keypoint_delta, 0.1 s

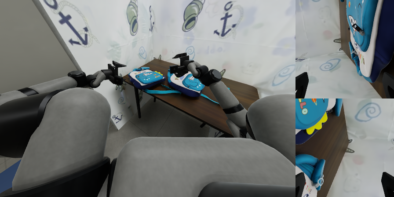R 184 254 558, -45 35 82, -19 -93 30, 89. L -154 279 499, 69 28 67, -19 96 -20, 89. Base. Camera 426, 0 72 69, 100 0 0

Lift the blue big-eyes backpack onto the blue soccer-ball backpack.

R457517474505505499506497505 L500500500499505499501496501
